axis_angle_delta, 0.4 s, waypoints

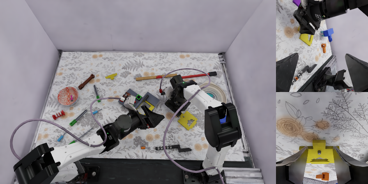R 327 -218 26, 1 0 -100, 74 -67 0, 48. L 240 -60 186, 63 -74 -24, -21 -45 87, 93. Camera -5 10 909, 46 2 -89, 2 -100 0

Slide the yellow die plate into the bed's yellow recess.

right position: -0.5 -0.2 -0.9; rotation: 0.31 0.87 0.38 0.5; gripper: 4.8
left position: 0.0 0.0 0.0; rotation: 0.32 0.45 0.83 0.2
